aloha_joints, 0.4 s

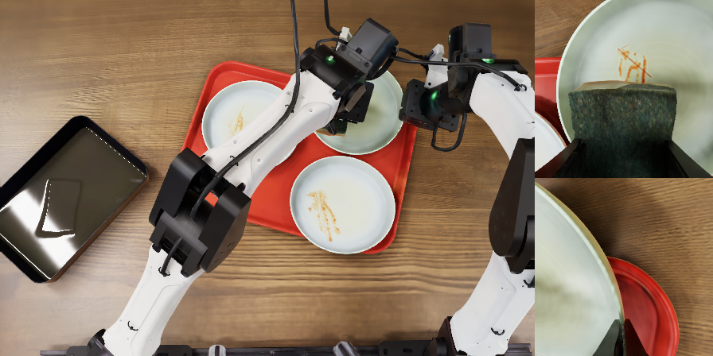R joints -4 118 81 -41 -17 10, 426 -229 39, 22 28 -93, -17 -93 -32, 2. L joints -42 137 124 -55 -9 -21, 433 -98 94, 37 -14 -92, -31 -95 2, 44. Camera 29 31 901, 31 -1 -95, -2 -100 0
[-0.731, 2.392, 2.164, -0.965, -0.152, -0.372, 0.47, -0.071, 2.052, 1.405, -0.714, -0.290, 0.170, 0.02]

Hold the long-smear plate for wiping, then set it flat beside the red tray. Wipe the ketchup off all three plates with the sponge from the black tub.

[-0.742, 2.400, 2.215, -0.975, -0.190, -0.395, 0.36, -0.071, 2.070, 1.425, -0.739, -0.285, 0.168, 0.00]
